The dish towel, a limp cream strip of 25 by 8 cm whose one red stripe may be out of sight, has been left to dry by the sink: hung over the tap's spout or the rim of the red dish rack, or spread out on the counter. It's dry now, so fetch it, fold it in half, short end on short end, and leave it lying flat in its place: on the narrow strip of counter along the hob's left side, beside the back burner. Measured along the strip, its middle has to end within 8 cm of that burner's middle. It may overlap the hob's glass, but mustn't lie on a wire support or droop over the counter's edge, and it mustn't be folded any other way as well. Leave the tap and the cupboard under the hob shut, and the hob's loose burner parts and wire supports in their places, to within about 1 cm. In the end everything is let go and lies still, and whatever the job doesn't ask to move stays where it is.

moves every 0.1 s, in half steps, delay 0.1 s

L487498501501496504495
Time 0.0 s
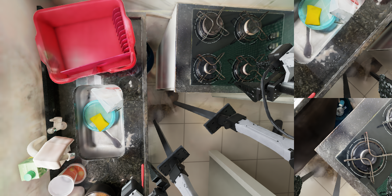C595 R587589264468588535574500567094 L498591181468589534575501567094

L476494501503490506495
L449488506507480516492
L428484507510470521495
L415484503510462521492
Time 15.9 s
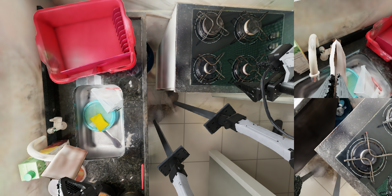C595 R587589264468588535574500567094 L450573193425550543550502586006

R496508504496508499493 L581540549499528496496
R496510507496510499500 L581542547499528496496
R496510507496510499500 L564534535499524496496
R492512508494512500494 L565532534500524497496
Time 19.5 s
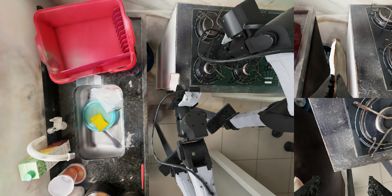C595 R573620284503600502596498471055 L543619257504555583600502493006

R487506504496512501500 L571568523492526497496
R489502503497508503500 L569562524493526499496
R490500501497506503500 L565552523494524497496
R492500500 L559540523496524499496
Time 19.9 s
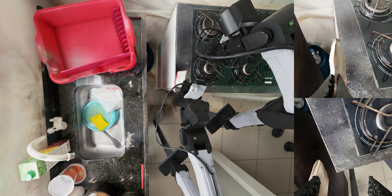C595 R572621285503600501595498468055 L553628261513558580598502483006

R492500500 L544520518500518497496
R492500500 L535510518503516497496
R494500500 L533510516501514499496
R494500500 L531512514500514497496
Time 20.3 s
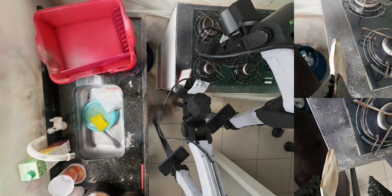C595 R572621285502600500594498466055 L559632264519559579597502475006

L528512511500512497496
L524510510501510499496
L521506507501510499496
L520506506500510497496
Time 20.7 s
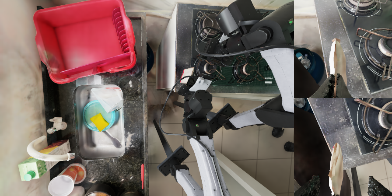C595 R571621285501600500594499466055 L563634266522559578596502471006

L520508508500510497496
L521510507500510497496
L520508506500508497496
L516504501500508497496
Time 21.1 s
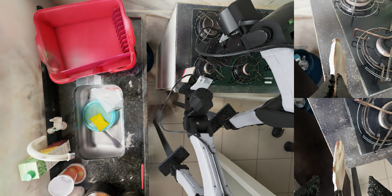C595 R571621285501600500594499466055 L564636267524559577595501469006

L510500501501506499496
L508500500
L508500500
L508502500
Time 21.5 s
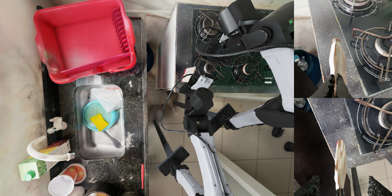C595 R571621285501600500594499466055 L565636268525559577595502468006

L507502499
L504502499
hold
hold
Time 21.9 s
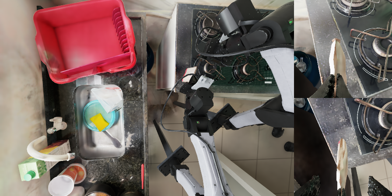C595 R571621285501600500594499466055 L566635268527559577594501467006

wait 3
R496512493494498503500
R493524484487498504500
R487546473476498507500
R486562466469496509500
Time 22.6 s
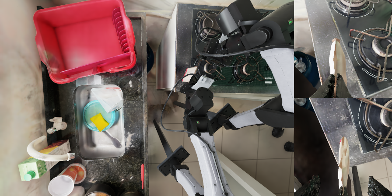C595 R570622284500600498594499466055 L566636268527558576594501466006

R487560467470496507500
R490552476479498507500
R493544482486498506500
R499540484489498506500
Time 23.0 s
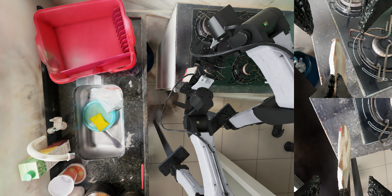C595 R568630280497599484594497467055 L566636268527558576594501466006

R500532486492498503500
R501526487494498503486
R501524490497498503486
R503524489499498501493
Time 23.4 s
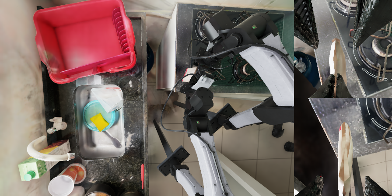C595 R567635278496598481594497467045 L566636268527558576594501466006

R503518489
R503512489
R503506492500498503482
R503502492500500503482
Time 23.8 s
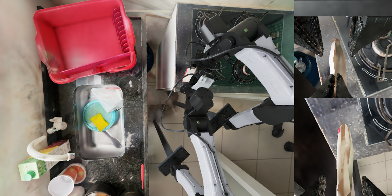C595 R567638277497598479594496467037 L566636268527558576594501466006

R501498493501500504476
R503498494503500503484
R503496494503498503492
R503494494503498503495
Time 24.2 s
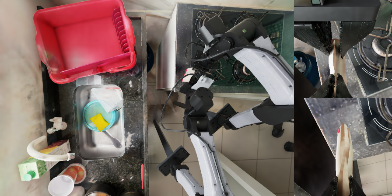C595 R567639277496598479594496467013 L566636268527559576594501466006

R503492494
R503492494
R500492497501500501487
R500492497
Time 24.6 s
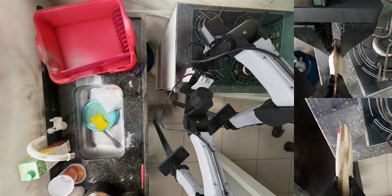C595 R567639277496598481594498467012 L566636268527559576594501466006

R499494499499500501488
R499494499499500501489
R499494499500500503489
R499494499
R499494499
R499496499
R499496499
R499496499
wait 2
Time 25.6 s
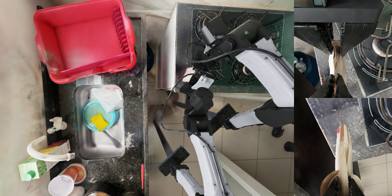C595 R567639277495598481595498468011 L566635268527558577594501466006

hold
hold
L500502500499500499514
L500502500499500499514
L500502500499500499510
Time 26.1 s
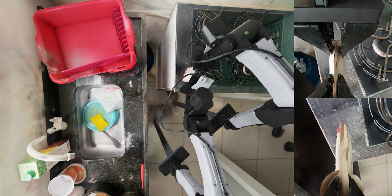C595 R567638277495598481595499467011 L566635268527558577594501466018

L499506501
L499506501
R504504504 L499504501
R504506504 L500504500497500500520
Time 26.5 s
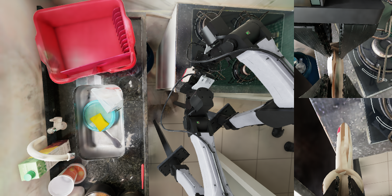C595 R567638277493598480594500467011 L566635268527558577594501466018

R504506504 L500504500497500500520
R503506503 L500504500500500500509
R504506504 L500506500
R504506504 L500506500
